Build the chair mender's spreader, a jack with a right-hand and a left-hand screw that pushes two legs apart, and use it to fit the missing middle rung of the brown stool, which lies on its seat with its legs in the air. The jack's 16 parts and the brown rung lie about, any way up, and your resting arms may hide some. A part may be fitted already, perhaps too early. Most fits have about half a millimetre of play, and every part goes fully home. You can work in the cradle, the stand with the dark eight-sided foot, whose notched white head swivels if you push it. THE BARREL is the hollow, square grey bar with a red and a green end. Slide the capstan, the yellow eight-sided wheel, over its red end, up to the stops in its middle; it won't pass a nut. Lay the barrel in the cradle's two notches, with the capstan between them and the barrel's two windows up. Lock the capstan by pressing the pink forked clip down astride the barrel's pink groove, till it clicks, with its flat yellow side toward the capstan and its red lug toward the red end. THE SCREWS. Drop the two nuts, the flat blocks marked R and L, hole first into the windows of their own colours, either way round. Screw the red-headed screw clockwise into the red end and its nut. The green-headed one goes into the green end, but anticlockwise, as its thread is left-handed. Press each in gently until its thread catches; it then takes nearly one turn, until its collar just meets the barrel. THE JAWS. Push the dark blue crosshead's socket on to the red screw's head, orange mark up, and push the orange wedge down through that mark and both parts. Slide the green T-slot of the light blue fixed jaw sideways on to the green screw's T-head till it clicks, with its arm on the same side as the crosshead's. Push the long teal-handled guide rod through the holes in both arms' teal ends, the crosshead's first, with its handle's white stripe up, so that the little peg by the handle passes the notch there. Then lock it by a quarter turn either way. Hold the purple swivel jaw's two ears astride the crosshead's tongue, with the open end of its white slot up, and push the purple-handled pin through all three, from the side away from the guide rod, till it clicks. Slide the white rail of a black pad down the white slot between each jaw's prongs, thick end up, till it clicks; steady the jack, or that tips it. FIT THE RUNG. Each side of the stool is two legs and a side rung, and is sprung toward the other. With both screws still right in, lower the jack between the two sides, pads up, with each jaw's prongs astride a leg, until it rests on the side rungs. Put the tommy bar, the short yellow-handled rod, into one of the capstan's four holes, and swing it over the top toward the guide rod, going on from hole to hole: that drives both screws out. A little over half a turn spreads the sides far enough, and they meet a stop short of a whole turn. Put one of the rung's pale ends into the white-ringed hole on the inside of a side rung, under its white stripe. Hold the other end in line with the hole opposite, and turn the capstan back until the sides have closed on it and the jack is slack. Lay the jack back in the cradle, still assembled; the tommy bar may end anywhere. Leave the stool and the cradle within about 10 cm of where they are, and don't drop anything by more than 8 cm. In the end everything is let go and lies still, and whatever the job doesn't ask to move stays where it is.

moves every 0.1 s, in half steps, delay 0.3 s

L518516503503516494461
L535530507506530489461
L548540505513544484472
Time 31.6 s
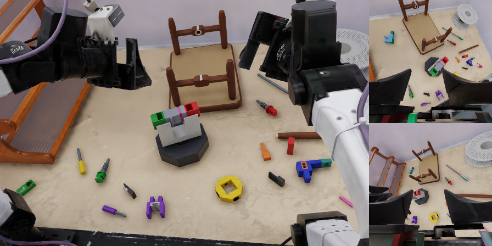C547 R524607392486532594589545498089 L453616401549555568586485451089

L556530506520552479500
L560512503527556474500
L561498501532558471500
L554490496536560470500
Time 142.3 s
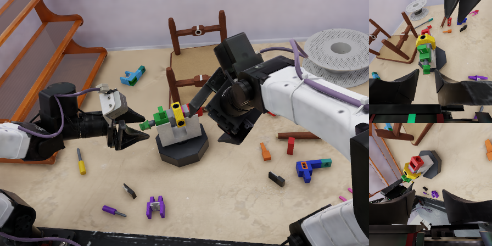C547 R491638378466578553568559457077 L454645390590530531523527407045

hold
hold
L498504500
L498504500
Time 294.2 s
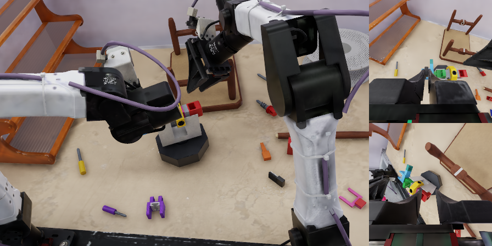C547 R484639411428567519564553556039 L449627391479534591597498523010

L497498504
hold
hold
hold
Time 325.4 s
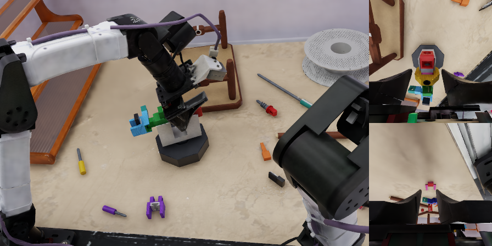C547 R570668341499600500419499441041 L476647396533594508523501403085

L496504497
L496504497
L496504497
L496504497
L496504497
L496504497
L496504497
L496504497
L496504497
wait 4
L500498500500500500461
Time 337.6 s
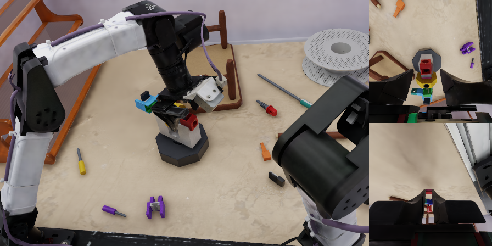C547 R570668339500600500420500439017 L480644388525594477437497422077

R504488501 L500496500
R506490501 L500496500
R504492501
R502496500
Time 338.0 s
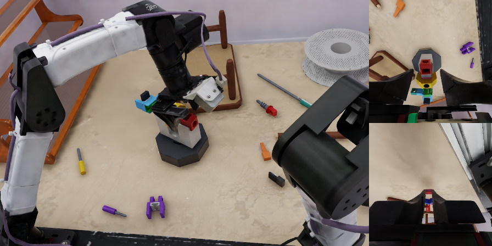C547 R569668339497600499420497439017 L480644388525594477437497422077

L500496500
hold
hold
L500496500
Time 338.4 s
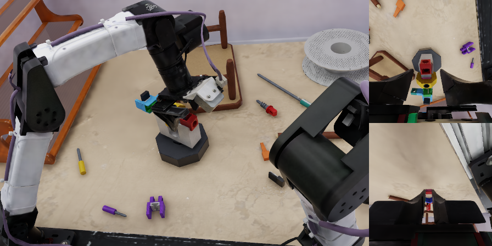C547 R569666339499600500420499439017 L480644388525594477437497422077

hold
hold
hold
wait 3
R500492512505490497490 L501472492499500496500
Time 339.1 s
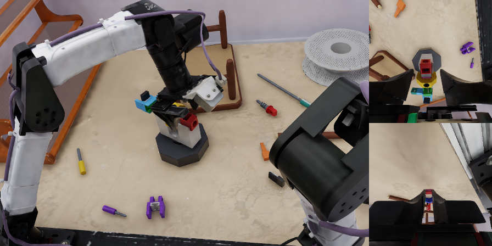C547 R569666339499600500420499439017 L480643388525594477437498422077

R500482524508478491490 L503442484498498491500
R498474534512472488490 L504420478496498487500
R498470544515466486490 L479410480494496479500
R498474546517464487490 L453416477491494474500
R498478546516466489490 L435432478487492473500
R498482546516464489490 L426460493487492471500
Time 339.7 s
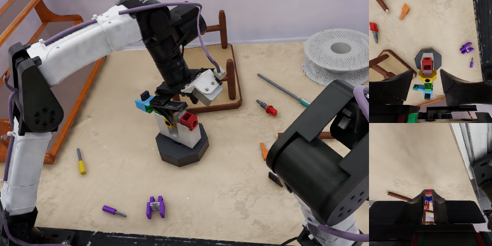C547 R569664341502600502425503433017 L480637389529593479437502422077

R497480550519464485490 L430486503490494468500
R500480553519464485490 L436508505490498468500
R500478555519464483490 L442520506490500464500
R500478557521464484490 L448520507493500458500
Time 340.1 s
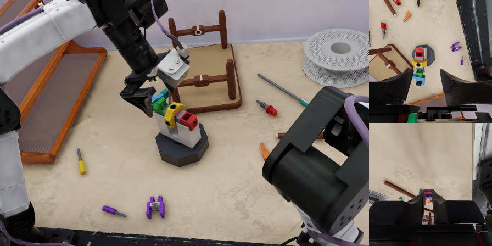C547 R568662346505600508437509423017 L468625385541589478442506419077

R500480555521464484490 L453524503493502458500
R497478560524460482490 L458532498494502454500
R494476568524456480490 L463542491495502448500
R495478558521464484490 L481538490496502457500
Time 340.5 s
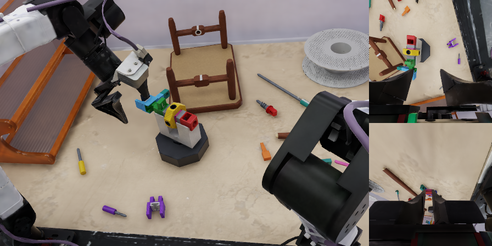C547 R567660352509598515452518414017 L453627385553581476448509415077

R495476562524462482490 L506540479496502455500
R494474566526460480490 L530540469497502449500
R486470577529452477490 L532536471496502457500
R481468582533450478490 L529516487496502469500
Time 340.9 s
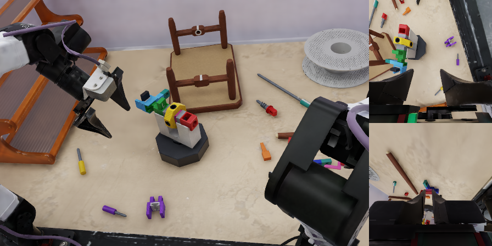C547 R565658358511596524469526409017 L443634383567571477454515412077

R479466582533448476490 L528492513498500477500
R477464581535448476490 L522494512497500485500
R473464582535448476490 L515500505494500491500
R469462582535448476490 L512504502491500492500
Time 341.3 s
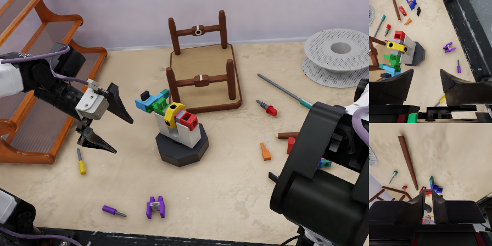C547 R562656365512593535491536407017 L445639378577560477456522413077

R465462579537448476490 L508506499491500494500
R461462578537448476490 L504510499490500498500
R457460578539448477490 L500512498494500501500
R452460575539448477490 L498508498
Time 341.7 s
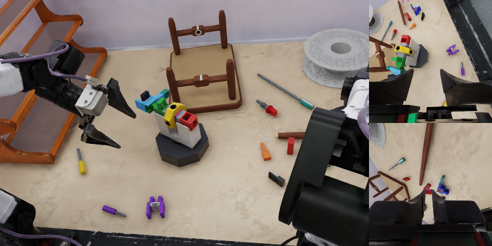C547 R557653374510587548517546413017 L447637379580556478457526413077

R448460572539448477490 L498504498
R445460567539448477490 L498502498
R441462564539448477490
R438462562540448479490
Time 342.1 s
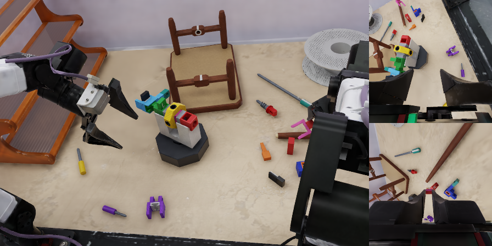C547 R551649383505580560541553426017 L447638379580554476458524412077

R433462557540450479490
R431464554540450479490
R425462551542450479490
R426460549542450479490
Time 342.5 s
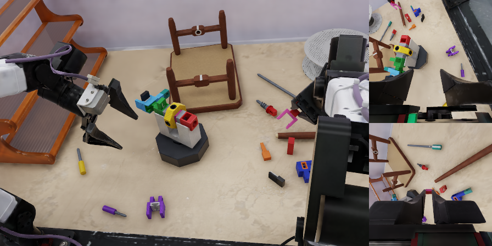C547 R543645390497571571561557445017 L447638379580554476458523412077

R423460545544450480490
R419458542544450482490
R418460538544450482490
R415460533546450482490
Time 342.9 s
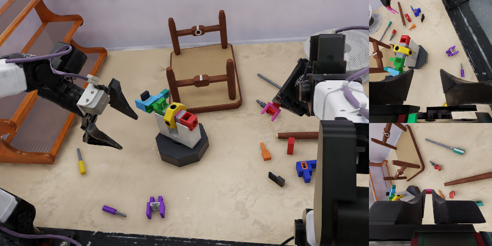C547 R533641396486561578576557469017 L447638379580554476458523412077

R413462529546452482490
R410464524546452482490
R409460520548452484490
R408458516550454485490
